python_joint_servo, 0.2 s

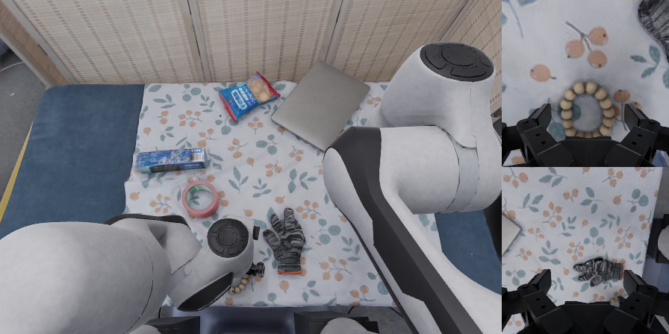R joints 1 -40 0 -154 0 112 44, 325 -242 300, -3 1 -100, -100 -4 3, 85. L joints 19 3 -65 -169 7 167 -84, 196 14 30, -6 2 -100, -24 -97 -1, 85. Camera 120 -34 868, 40 0 -92, -3 -100 -1
right.servo_j([0.016, -0.693, -0.001, -2.682, 0.007, 1.958, 0.767])
right.gripper.move(0.085)
left.servo_j([0.329, 0.061, -1.138, -2.955, 0.117, 2.920, -1.472])
left.gripper.move(0.085)

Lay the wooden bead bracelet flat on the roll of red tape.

left.servo_j([0.140, 0.142, -0.886, -2.955, 0.346, 2.955, -1.654])
